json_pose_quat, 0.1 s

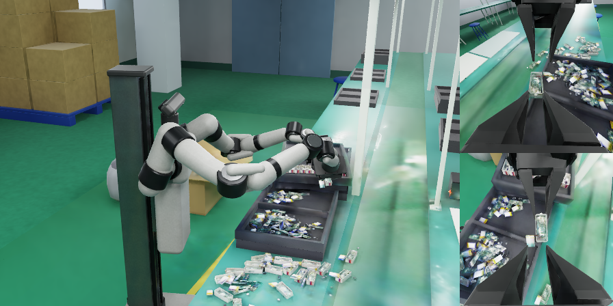R 569 40 207, -3 64 -77, 99 14 8, 31. L 568 120 188, 19 -87 -46, -98 -18 -8, 23. Base. Camera 430 -1569 875, -12 93 -34, 99 12 0
{"right": {"position": [0.569, 0.040, 0.207], "rotation": [0.233, -0.605, -0.719, -0.252], "gripper": 0.031}, "left": {"position": [0.568, 0.120, 0.188], "rotation": [0.306, 0.643, -0.564, 0.418], "gripper": 0.023}, "base": [0.000, 0.000, 0.000]}

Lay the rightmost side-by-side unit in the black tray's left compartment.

{"right": {"position": [0.563, 0.025, 0.209], "rotation": [0.228, -0.607, -0.719, -0.250], "gripper": 0.030}, "left": {"position": [0.564, 0.141, 0.195], "rotation": [0.301, 0.655, -0.548, 0.425], "gripper": 0.013}, "base": [0.000, 0.000, -0.001]}
